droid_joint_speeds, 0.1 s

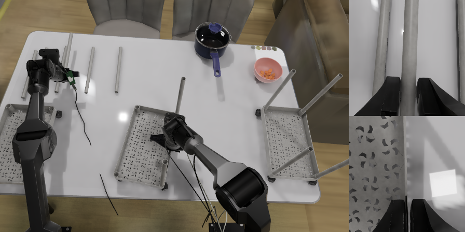R joints 36 116 -87 -7 55 54, 341 -45 59, 12 -1 -99, -14 -99 0, 2. L joints 10 157 -149 -3 59 3, 614 409 62, 53 6 -85, 9 -100 -1, 13. Camera -3 -2 919, 48 -4 -88, 5 -100 8

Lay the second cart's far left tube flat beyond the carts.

[-0.01, -0.01, 0.02, 0.00, -0.01, -0.01, 1.00, 0.00, 0.06, -0.04, -0.01, 0.02, 0.00, 1.00]
